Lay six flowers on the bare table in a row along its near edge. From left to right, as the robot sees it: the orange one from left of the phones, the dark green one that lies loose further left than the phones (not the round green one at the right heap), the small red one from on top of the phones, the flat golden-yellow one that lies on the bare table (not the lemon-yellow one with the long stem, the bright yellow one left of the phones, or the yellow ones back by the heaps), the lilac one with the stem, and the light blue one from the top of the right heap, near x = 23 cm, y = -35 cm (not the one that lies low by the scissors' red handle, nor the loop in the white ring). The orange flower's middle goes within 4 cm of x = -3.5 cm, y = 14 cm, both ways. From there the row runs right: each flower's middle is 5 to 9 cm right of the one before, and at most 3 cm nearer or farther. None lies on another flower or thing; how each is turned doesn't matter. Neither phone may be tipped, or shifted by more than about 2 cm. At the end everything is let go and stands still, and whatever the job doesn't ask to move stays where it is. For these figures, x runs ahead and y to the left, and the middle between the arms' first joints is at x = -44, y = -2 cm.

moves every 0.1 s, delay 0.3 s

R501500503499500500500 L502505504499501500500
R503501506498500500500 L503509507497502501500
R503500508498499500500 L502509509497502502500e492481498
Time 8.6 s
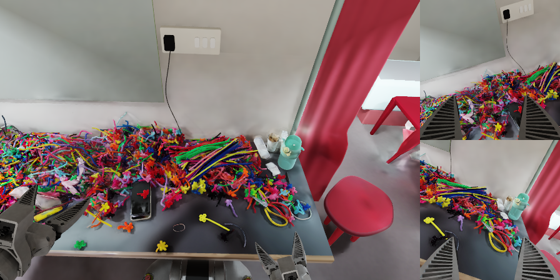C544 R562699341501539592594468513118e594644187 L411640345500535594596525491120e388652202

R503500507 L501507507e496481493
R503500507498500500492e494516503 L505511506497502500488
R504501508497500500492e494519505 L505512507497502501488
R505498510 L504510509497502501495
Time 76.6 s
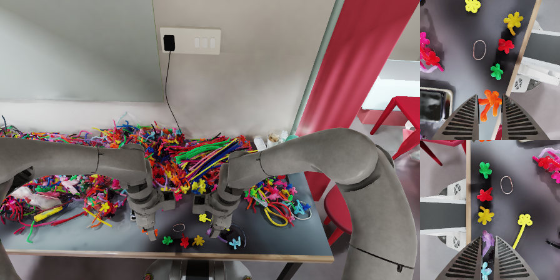C544 R510723358486599501503499600022e573584321 L457724357500600500529500404043e410582319

R500516498 L499515500
R500517498 L499515500
R500516498 L500514500
R499516498 L500515501e506505505
R500517498 L499516501e506506505
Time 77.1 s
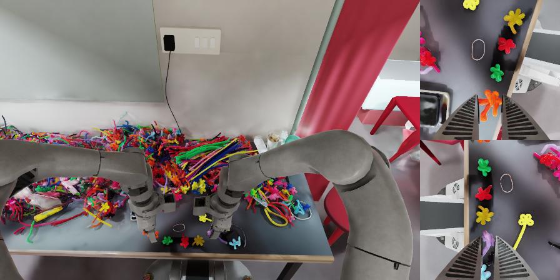C544 R511727358486599502503498600022e573587322 L457729356501600500529499404043e411585321

R500515498 L501512500
R500513497 L500511499
R499512498 L500511500
R499510498 L500509500
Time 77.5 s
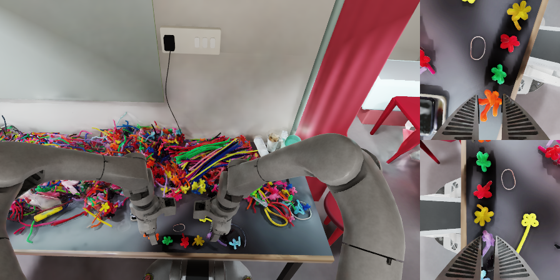C544 R511732358486599502503498600022e572590324 L457734357500600500529500404043e412587322

R500508498 L499506500
R500505498499500500519 L499503501501500500515
R500503499499500500519 L499501502501500500515
R500502498499500500511 L500501500500500500509
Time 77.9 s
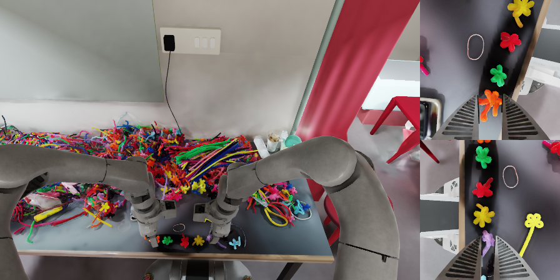C544 R510736358486599502503499600022e572593325 L457738356501600499529499404043e413589324

R500502497
R500502497
R500502497
R499501498
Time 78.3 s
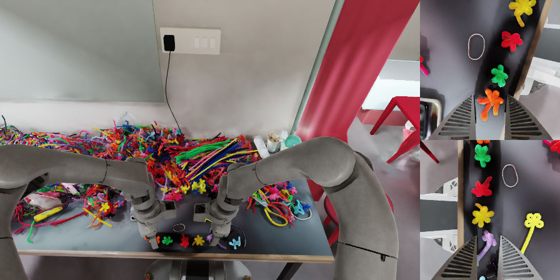C544 R511737359486599502503499600038e572594325 L457739357501600500529500404056e413590324

R500493499 L500493500
R501486500 L500486500
R502465502 L499465500
R504448502 L499448500
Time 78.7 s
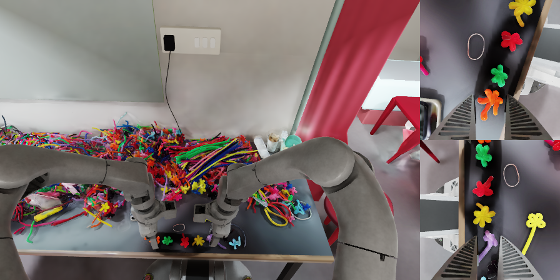C544 R511737358486599501503499600038e572593325 L457738357501600500529500404056e413589323

R507446504 L495447502
R512452504 L489453502
R517458503 L483459503
R522462504 L480462503e493473476
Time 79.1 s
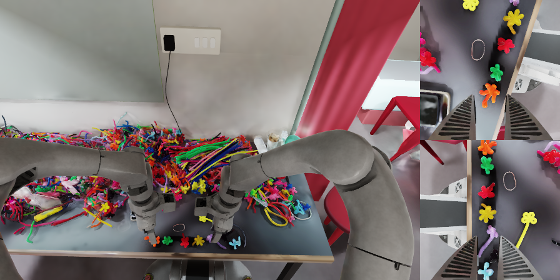C544 R512724357486599500502500600038e574585321 L457725356501600499528499404056e411581319

R514477503 L488477502e498481485
R504491503 L499488506
R502498501 L501497501
R502498501
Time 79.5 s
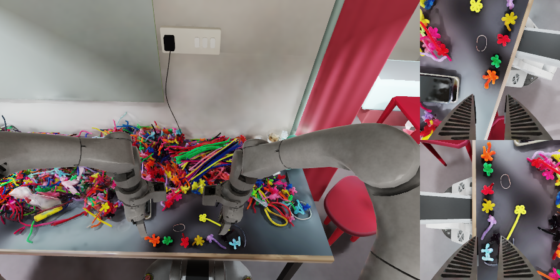C544 R518709357486599500502500600038e579575313 L450711356500600499529499404056e407572311

R502498501
R502499501
hold
hold
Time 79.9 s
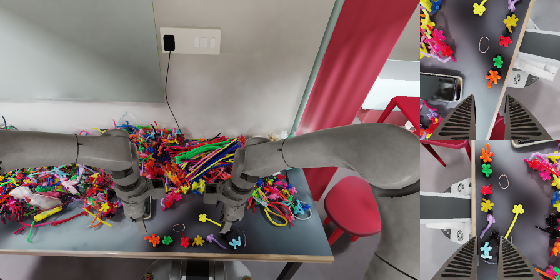C544 R519708358486599501502500600038e580574312 L450709357501600500529500404056e407571310

hold
hold
hold
hold
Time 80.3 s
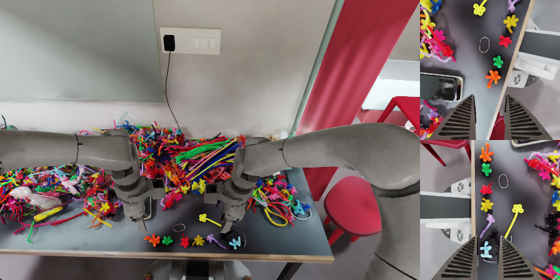C544 R519707358486599501503499600038e580574312 L450709357501600500529500404056e407570310

hold
hold
hold
hold
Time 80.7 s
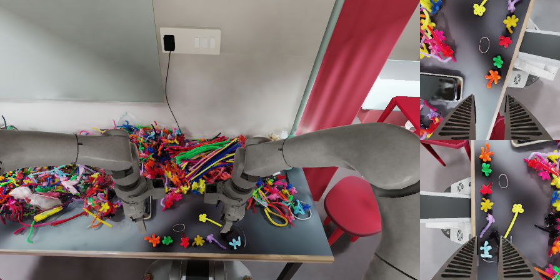C544 R519707358486599501503499600038e580574312 L450709357501600500529500404057e407570310

hold
hold
hold
hold
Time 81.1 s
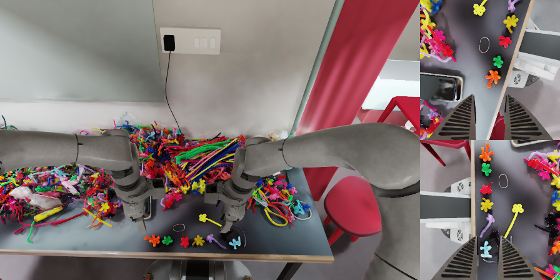C544 R519707358486599501503499600038e580574312 L450709357501600500529500404057e407570310

done
